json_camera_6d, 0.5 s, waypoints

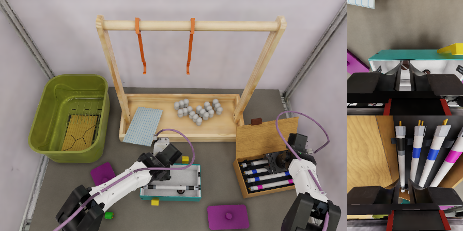R 391 198 1028, 9 19 98, 17 96 -21, 25. L -51 237 994, 1 13 99, 100 0 -1, 23. Camera 1050, 1 -50 -86
{"right": {"position": [0.391, 0.198, 1.028], "rotation": [0.982, -0.181, -0.058, 0.165, 0.965, -0.205], "gripper": 0.025}, "left": {"position": [-0.051, 0.237, 0.994], "rotation": [0.000, -0.992, 0.128, 1.000, -0.002, -0.013], "gripper": 0.023}}

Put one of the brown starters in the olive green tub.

{"right": {"position": [0.392, 0.190, 1.017], "rotation": [0.981, -0.180, -0.065, 0.166, 0.969, -0.181], "gripper": 0.025}, "left": {"position": [-0.056, 0.241, 0.992], "rotation": [-0.345, -0.931, 0.116, 0.927, -0.319, 0.200], "gripper": 0.000}}
